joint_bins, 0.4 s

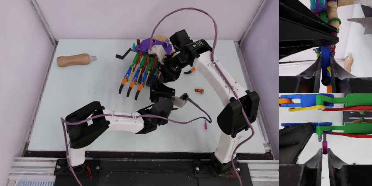R joints 27 106 107 -67 -25 -36, 340 -75 210, 15 54 -83, 93 -35 -6, 9. L joints -66 109 61 40 -60 85, 327 -31 213, 99 -11 -6, -6 3 -100, 14. Camera -174 18 958, 51 2 -86, 2 -100 -1

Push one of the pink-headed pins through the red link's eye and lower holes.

129 131 132 128 129 129 0 128 128 128 128 128 128 0
